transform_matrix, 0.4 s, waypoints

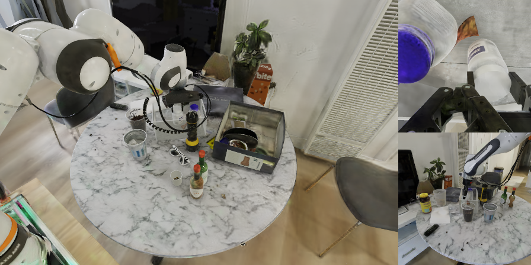R 753 110 98, 12 13 -98, -75 66 0, 46. Camera 128 -468 762, 59 41 -70, 59 -81 2
matrix: -0.645 -0.754 0.121 0.753 -0.743 0.656 0.133 0.110 -0.180 -0.004 -0.984 0.098; gripper: 0.046

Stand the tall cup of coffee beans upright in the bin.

matrix: -0.639 -0.761 0.113 0.751 -0.751 0.649 0.126 0.108 -0.170 -0.004 -0.986 0.092; gripper: 0.062
